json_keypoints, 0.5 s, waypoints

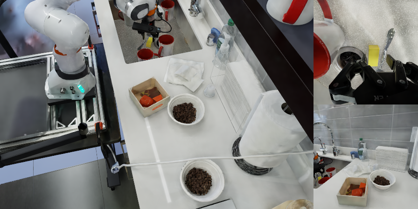R 398 365 -128, 2 4 -100, -86 51 1, 58. Camera 181 -791 942, 12 53 -84, 97 -22 0
{"arm": {"points": [396.5, 359.2, -7.7, 431.9, 344.9, -127.8, 365.0, 384.2, -127.2]}}

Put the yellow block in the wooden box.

{"arm": {"points": [402.2, 364.8, -30.2, 441.0, 353.1, -149.5, 374.4, 392.2, -150.0]}}
